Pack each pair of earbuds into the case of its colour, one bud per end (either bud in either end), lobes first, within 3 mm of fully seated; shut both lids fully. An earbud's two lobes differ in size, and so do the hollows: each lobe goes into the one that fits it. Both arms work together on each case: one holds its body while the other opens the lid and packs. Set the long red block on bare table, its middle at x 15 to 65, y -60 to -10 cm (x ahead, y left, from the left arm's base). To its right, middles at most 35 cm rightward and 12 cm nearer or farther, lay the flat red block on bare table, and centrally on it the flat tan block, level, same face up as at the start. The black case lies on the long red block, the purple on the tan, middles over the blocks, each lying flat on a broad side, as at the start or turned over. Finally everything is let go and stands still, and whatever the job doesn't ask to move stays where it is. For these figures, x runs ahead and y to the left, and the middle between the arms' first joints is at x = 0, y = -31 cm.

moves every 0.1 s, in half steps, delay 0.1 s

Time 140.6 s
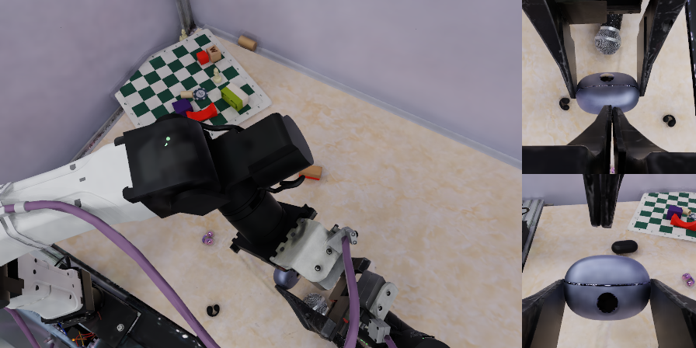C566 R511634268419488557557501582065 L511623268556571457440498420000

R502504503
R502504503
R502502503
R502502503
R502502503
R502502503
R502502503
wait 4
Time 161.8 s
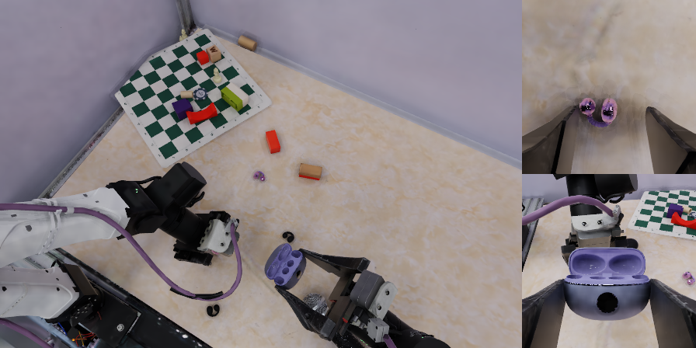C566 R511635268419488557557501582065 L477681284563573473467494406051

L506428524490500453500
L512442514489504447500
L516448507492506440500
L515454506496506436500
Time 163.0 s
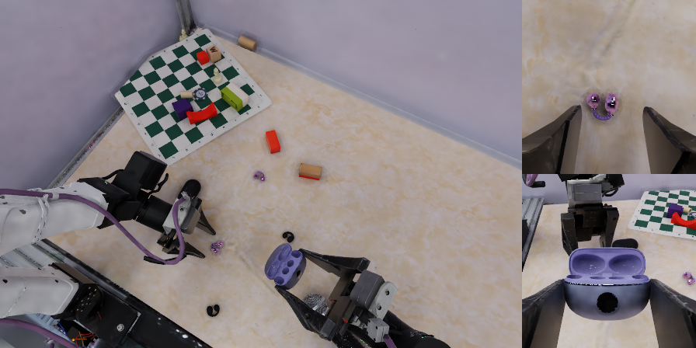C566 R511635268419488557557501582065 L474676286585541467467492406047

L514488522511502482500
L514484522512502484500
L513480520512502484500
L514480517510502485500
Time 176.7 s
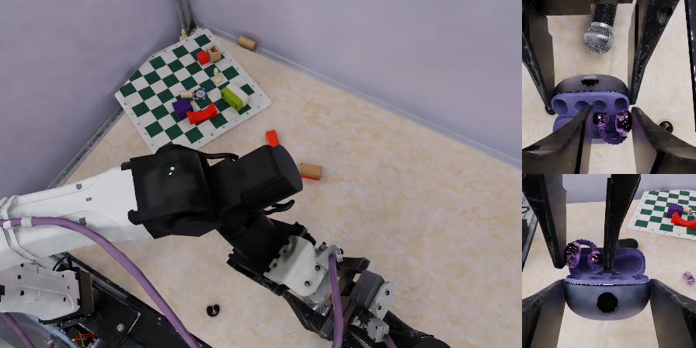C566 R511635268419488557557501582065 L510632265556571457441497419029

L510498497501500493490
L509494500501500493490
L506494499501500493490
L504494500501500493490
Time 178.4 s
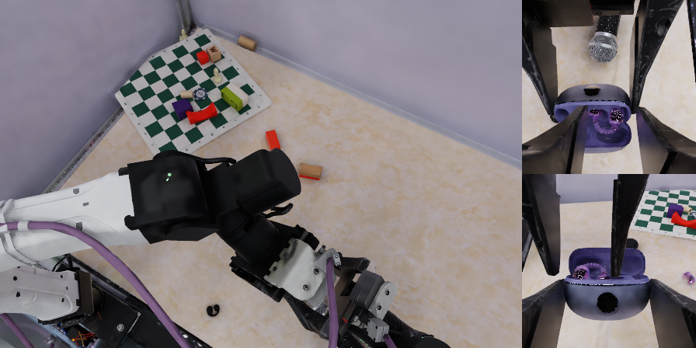C566 R511635268419488557557501582065 L511632264559568457441500419036

hold
hold
hold
hold
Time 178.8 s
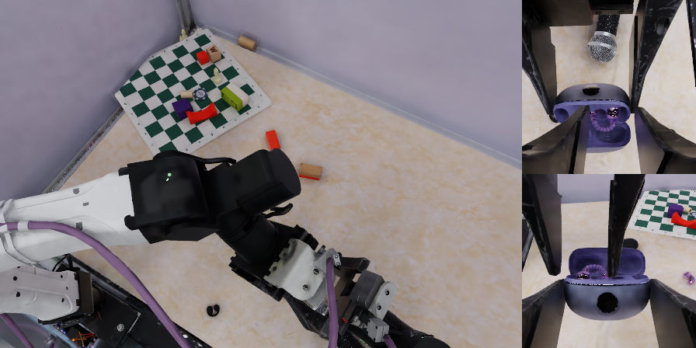C566 R511635268419488557557501582065 L511632264559568457441500419034

hold
L504500503
L504498503
L498488505
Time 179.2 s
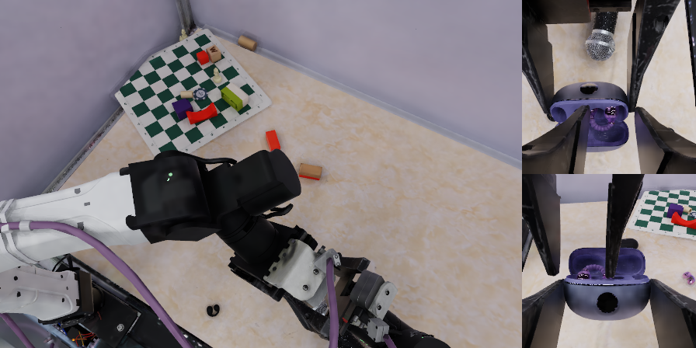C566 R511635268419488557557501582065 L510632264558569457441499419034

L493476508
L484462513
L478454517
L479466516
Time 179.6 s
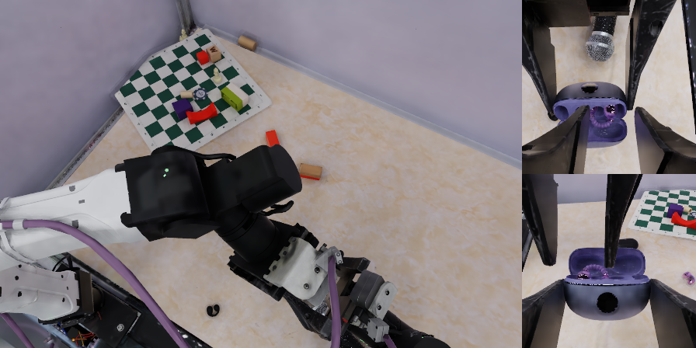C566 R511635268419488557557501582065 L510629264558568456441499419034

L484482511
L488498502
L490502503
L493500504
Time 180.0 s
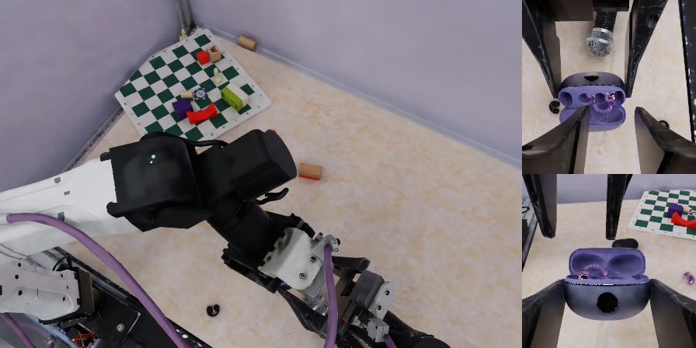C566 R511635268419488557557501582065 L508626265558568456442498419034

L496498505
L497498504
hold
hold
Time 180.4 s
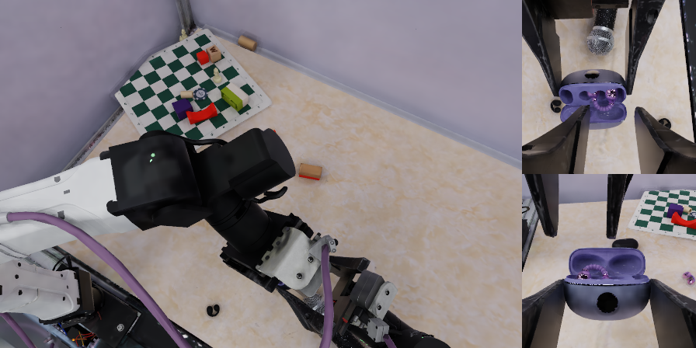C566 R511635268419488557557501582065 L508626266558569456441499419034

hold
L500476521504490495512
L502454540510480492512
L511448560516466489510
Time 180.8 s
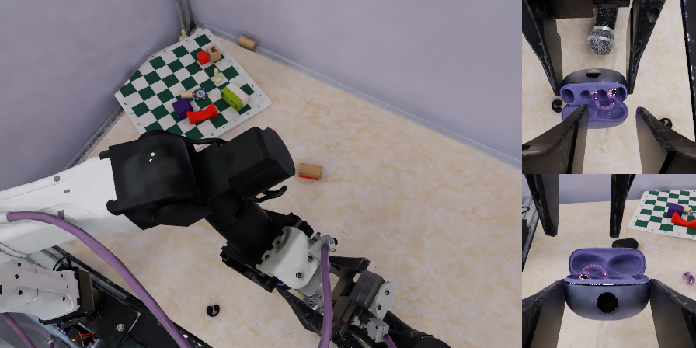C566 R511635268419488557557501582065 L508625267558569457441499419041

L521446571521454484500
L527454577522446483500
L535456583521442479500
L537460587518438479500
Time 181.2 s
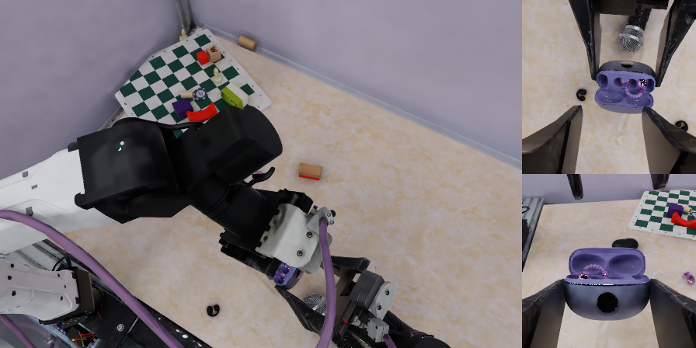C566 R511635268419488557557501582065 L510618274569567471454509412046

L536462590514436476500
L531464588511436475500
L528460587509434472500
L525460589508434470500
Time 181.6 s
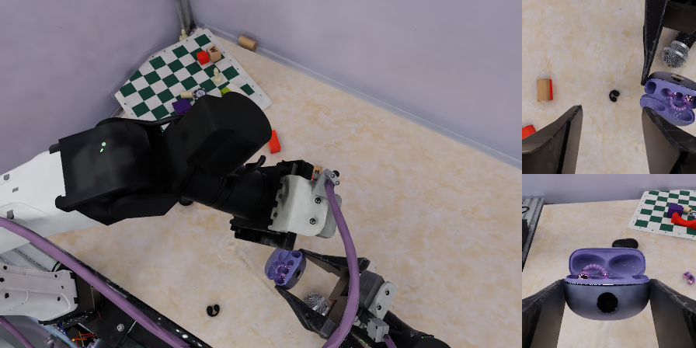C566 R511635268419488557557501582065 L514613284579561493477518404046

L524458588506434469500
L520464590503434469500
L520468590502434467500
L515482588498432467500
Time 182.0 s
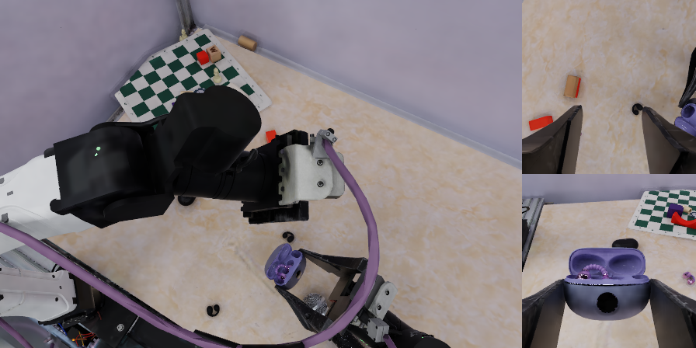C566 R511635268419488557557501582065 L516610293584552514503521402046

L513488589498432467500
L510504588495430466500
L508516592494430469500
L504538585492432473500
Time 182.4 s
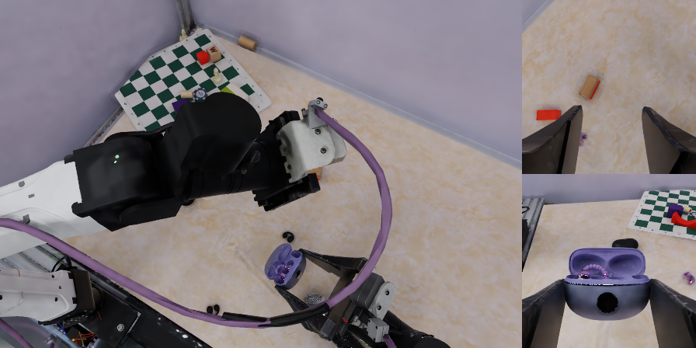C566 R511635268419488557557501582065 L518612302582545534529518406046

L502552581492436477500
L503564571492442482500
L500580566492446486500
L497588564493448488500
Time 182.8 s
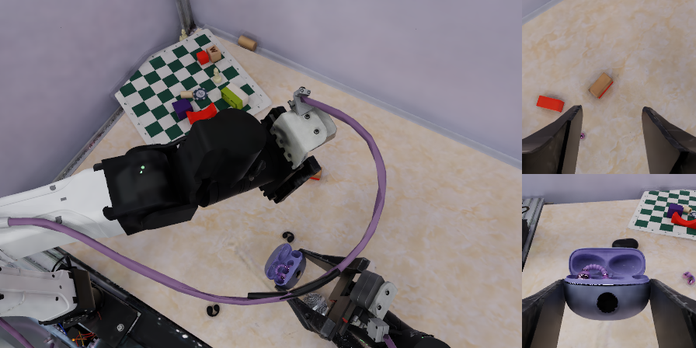C566 R511635268419488557557501582065 L518620310575543550550512414046

L490590560494446490500
L493564552497456490500
L486562549499454489500
L481566547498454488500
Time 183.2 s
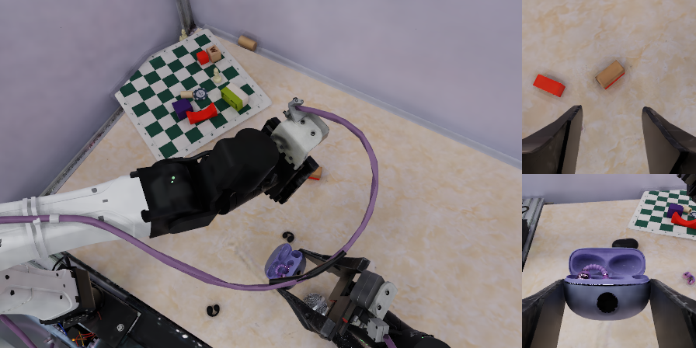C566 R511635268419488557557501582065 L517632315566545560563508423046

L472584548499450489500
L476572543498456492500
L470572540500456491500
L465566540502454487500
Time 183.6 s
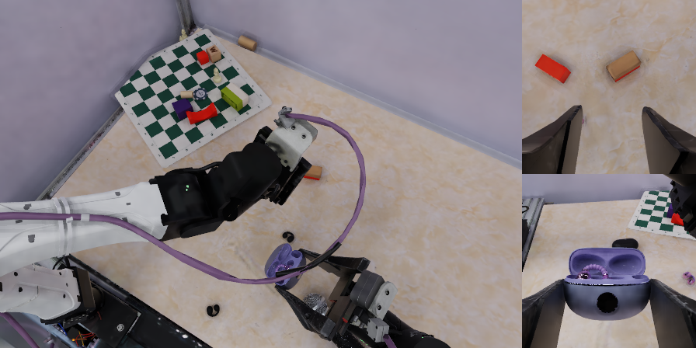C566 R511635268419488557557501582065 L514643318557547567574506433046

L454578541502450487500
L461566538504456491500
L455566534504454491500
L450562533508454489500
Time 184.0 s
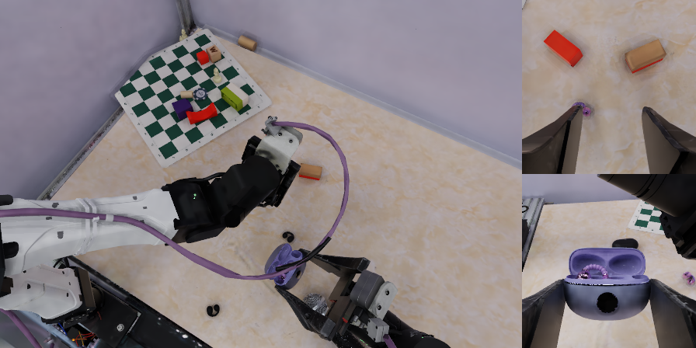C566 R511635268419488557557501582065 L509654321548548574582505443046

L442568532508450489500
L449562528507456492500
L459554525509462491500
L469544522510470490500
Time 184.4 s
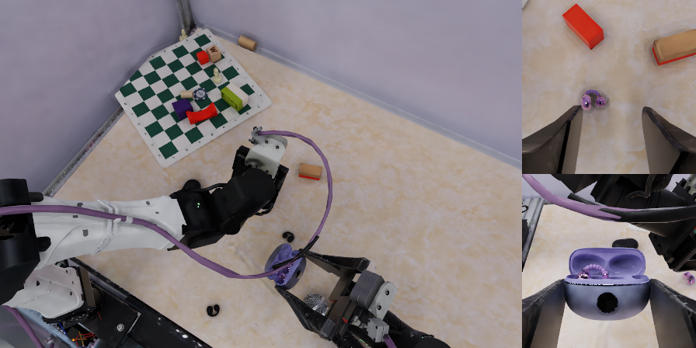C566 R511635268419488557557501582065 L504663323538548579589504455046

L472544520509474491500
L473544517508476493500
L476536518508478493500
L477528515508478493500
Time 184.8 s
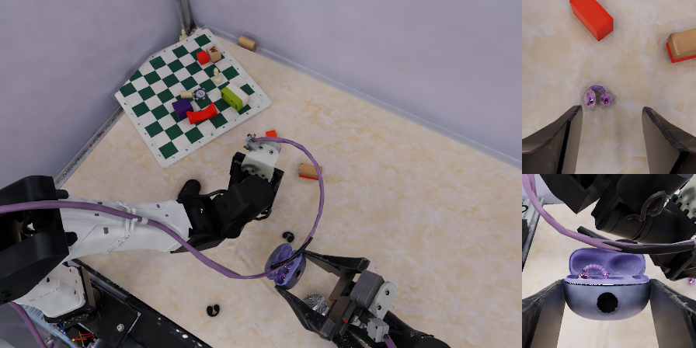C566 R511635268419488557557501582065 L502669324535546581591502459046

L477526515508480493500
L476526514509480495500
L475528512507480496500
L473530513508480498500
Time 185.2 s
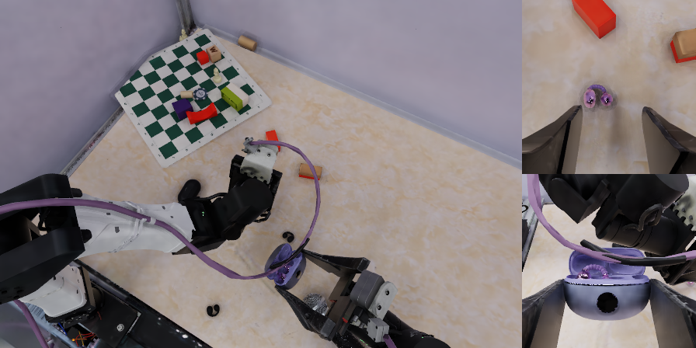C566 R511635268419488557557501582065 L502672324534545582592501461046

L475522512506482499500
L475516512506482499500
L476512511506482499500
L476510511505482497500
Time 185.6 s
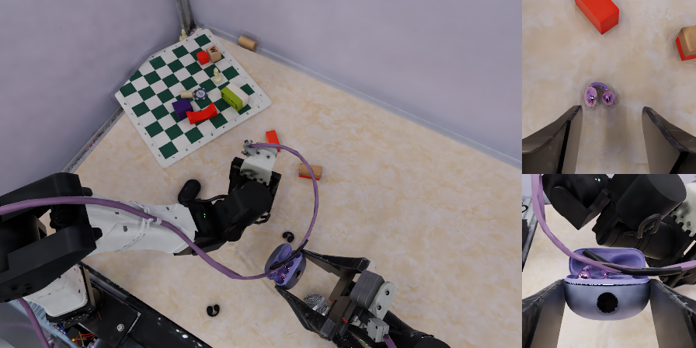C566 R511635268419488557557501582065 L502674324533545583592501462046

L476510511506484499500
L476510511506484499500
L478510510506486499500
L482506508504488500500
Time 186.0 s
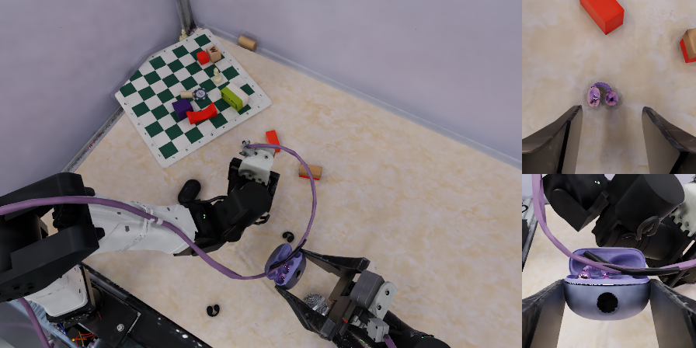C566 R511635268419488557557501582065 L500675325531544584594501465046

L488500507504492500500
L496496505
hold
hold
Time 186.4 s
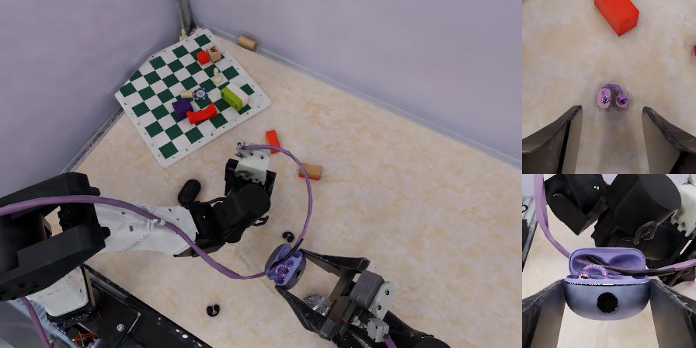C566 R511635268419488557557501582065 L499675326528542586595501469046

hold
L501504497
L501504497
L501504497
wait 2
L505514509
L509524516
L512526521
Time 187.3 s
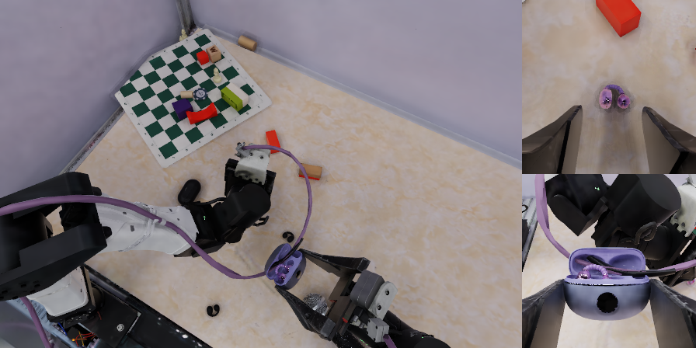C566 R511635268419488557557501582065 L498676326527542587595501470046

L516520521
L524506519502506495500
L530496517502508492500
L530494517502508492500
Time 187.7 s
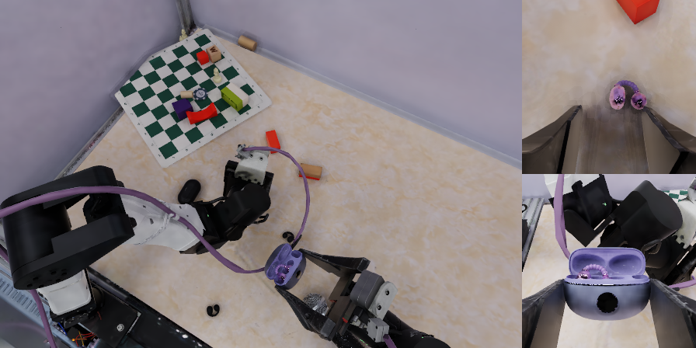C566 R511635268419488557557501582065 L497683328524544586596504471046

L531494515502508492500
L530494513502506492500
L528500509503506494500
L525500509503506496500
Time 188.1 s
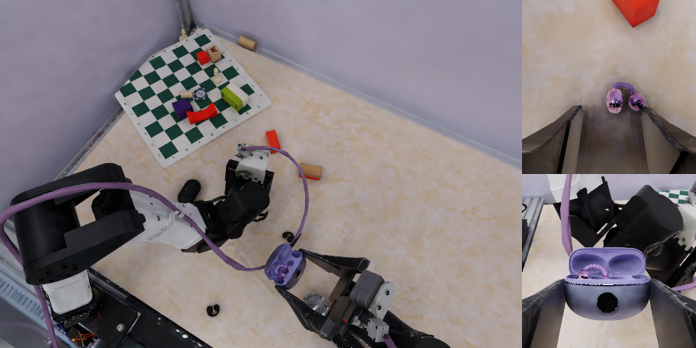C566 R511635268419488557557501582065 L498684329525543587596502471046

L522500506501506497500
L518500504498506501500
L515500503499506503500
L515500503499506503500
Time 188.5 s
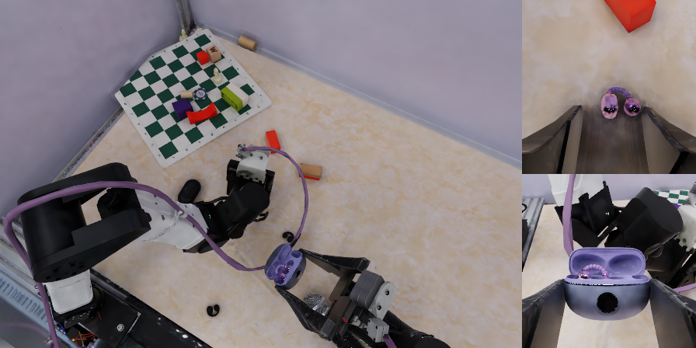C566 R511635268419488557557501582065 L499684330526541587596500471046

L515500503499506503500
L514500501498506501500
L512500500
L506500499
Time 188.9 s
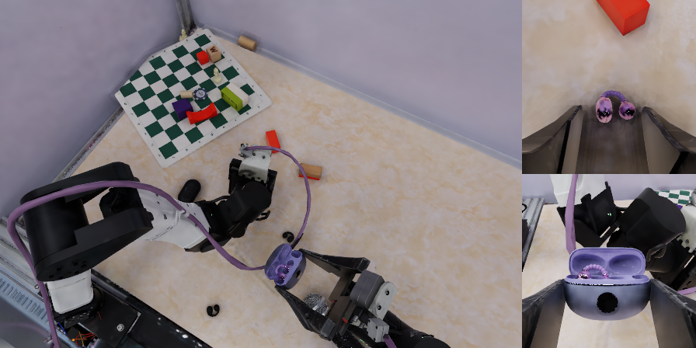C566 R511635268419488557557501582065 L500684330528541587595500470046

hold
hold
hold
L500500500498500501460
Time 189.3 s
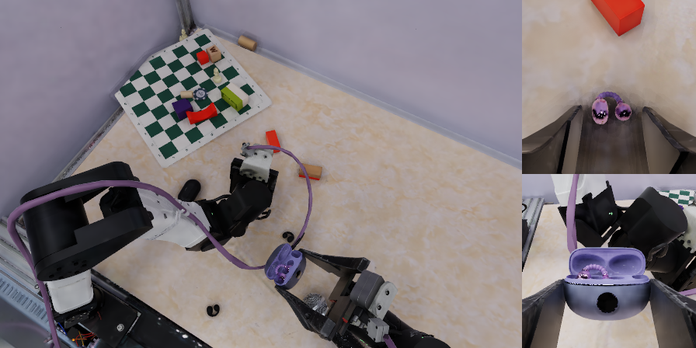C566 R511635268419488557557501582065 L501684330528542586595501468046

L500500500498500501460
L497500499501500502465
L496500500500498500472
L496500500500498500472
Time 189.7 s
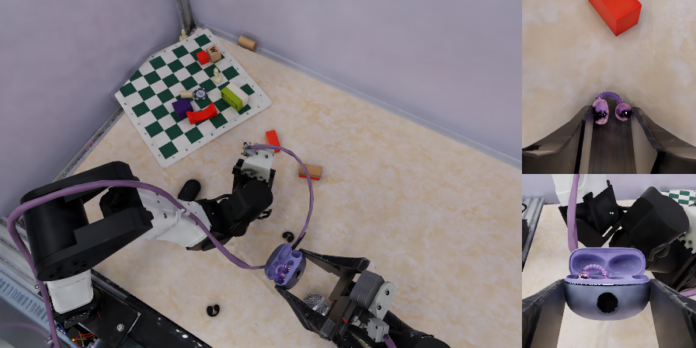C566 R511635268419488557557501582065 L501684330529542586595500468029

L496500500500498500472
L496500500
L496500500
L496500500
L496500500
L496500500
hold
L496500500
L496500500
L496500500
hold
L496500500
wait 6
L498470501
L500440500
L509422509491504505490
L525404520483508503490
L540414530470510500490
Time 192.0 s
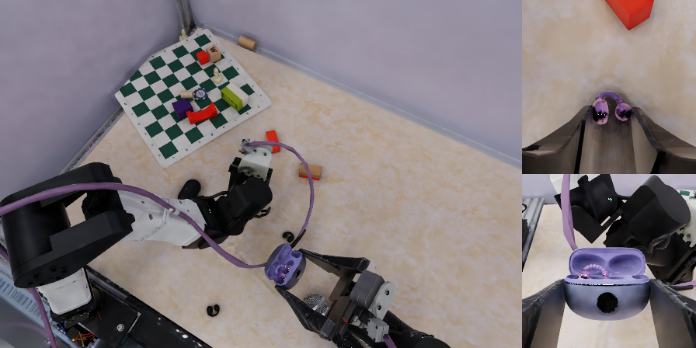C566 R511635268419488557557501582065 L498680330525547584595505469029

L546436525459514500490
L534464508449516503490
L524484494443516504490
L513490482442514503490
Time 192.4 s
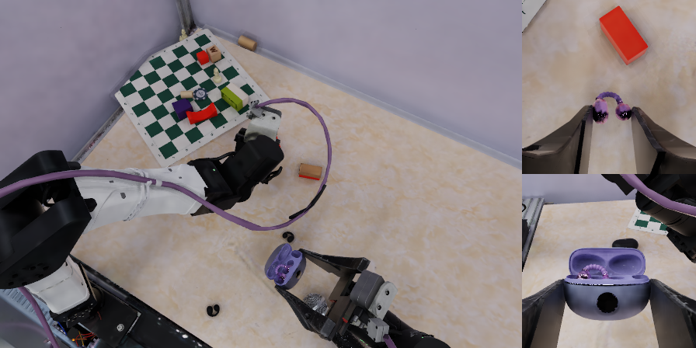C566 R511635268419488557557501582065 L500670336524561576595504468029

L507496476440512504490
L498510464438508505490
L494518457439506506490
L488526450439504506490
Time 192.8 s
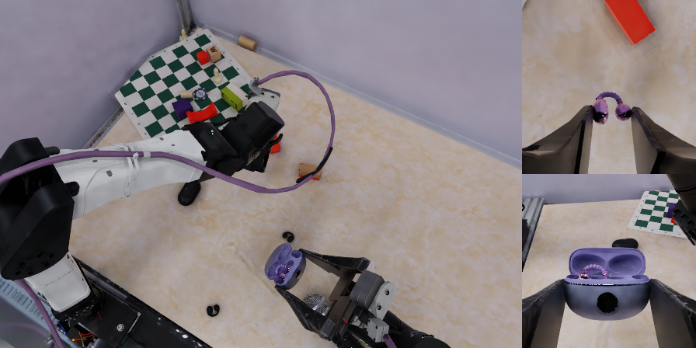C566 R511635268419488557557501582065 L497668336521579558594500466029

L483530445440502508490
L483528445442500507490
L480528444442496507490
L482522444444494506490
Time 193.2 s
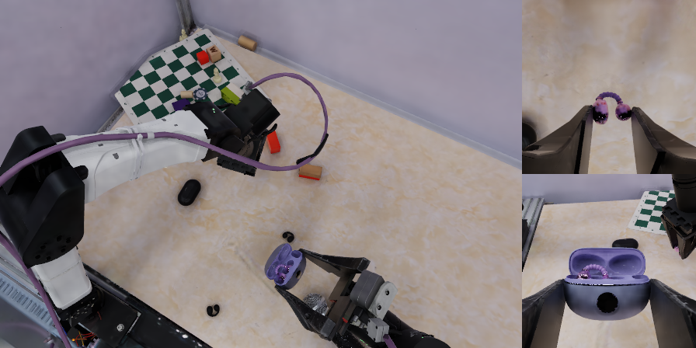C566 R511635268419488557557501582065 L490673329512593534595500468029

L482516444445492503490
L484506443445490503490
L486500442445488503490
L488494442445486503490
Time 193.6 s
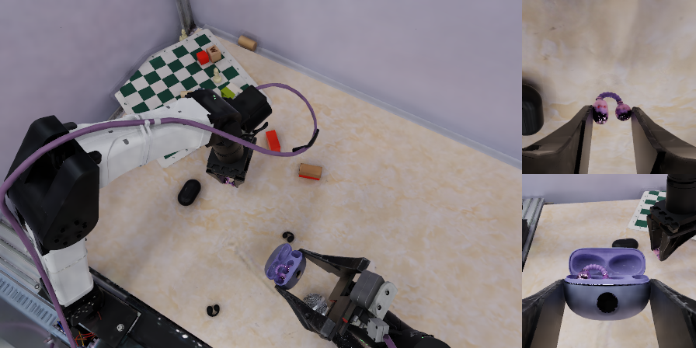C566 R511635268419488557557501582065 L483676322503599511597500474029

L487490441446484505490
L489484440446482505490
L490480441446480505490
L495494446449480503490
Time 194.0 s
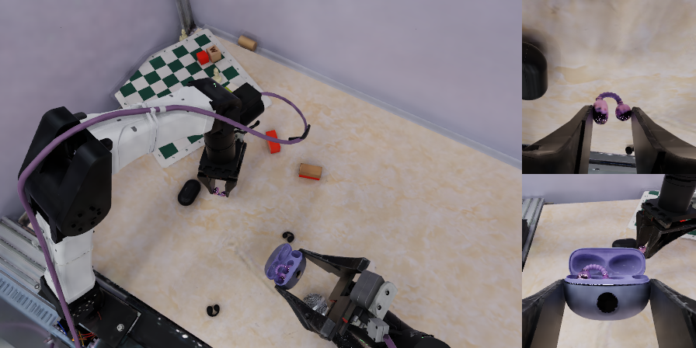C566 R511635268419488557557501582065 L478675316496599488598502481029

L500512452453482501490
L509516463465486499490
L516522475476490495490
L521522484486494492490
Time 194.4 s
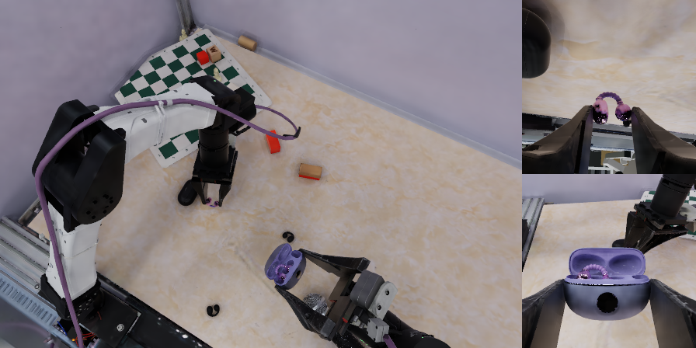C566 R511635268419488557557501582065 L474676310493595470599504488029

L521526488491496491490
L519532489492496493490
L520532491492496493490
L520532491492496493490
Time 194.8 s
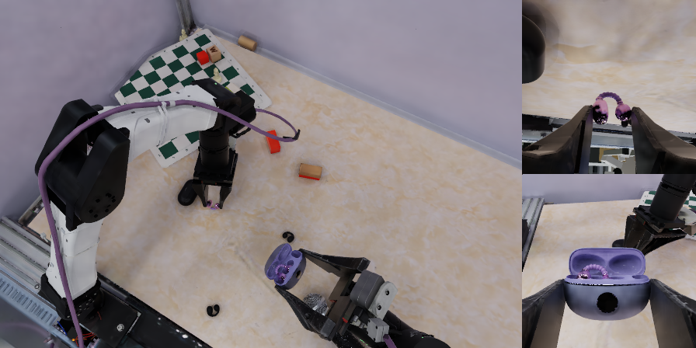C566 R511635268419488557557501582065 L475678310493595469599503489029

L520532491492496493490
L517534490492496493490
L517530490492496493490
L517526490492496493490
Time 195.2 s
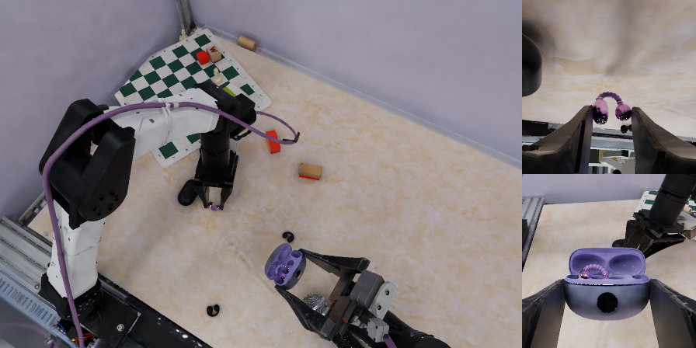C566 R511635268419488557557501582065 L475681310493595469599504489029

L520518491492496493490
L519516489492496493490
L517514490492496493490
L517514490492496493490
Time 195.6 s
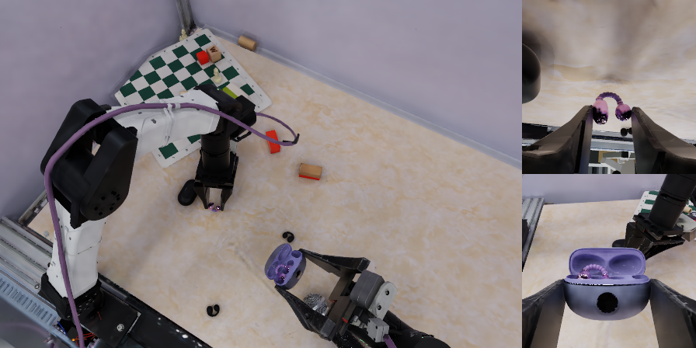C566 R511635268419488557557501582065 L475682310494595468599503489029

L516512491493498495490
L512508493495498496490
L507502496
L505498497
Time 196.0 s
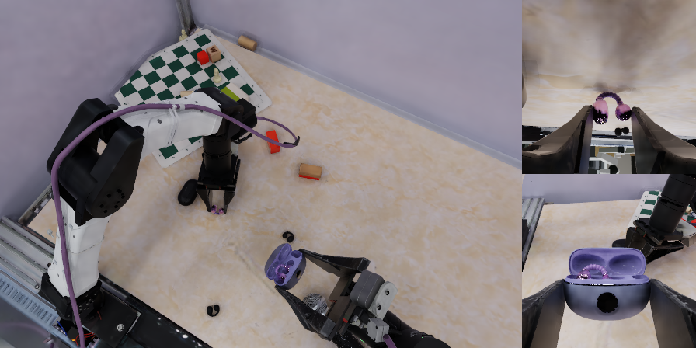C566 R511635268419488557557501582065 L477684309496594465600501491029

hold
hold
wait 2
L498498501500500500524
L498498501500500500524
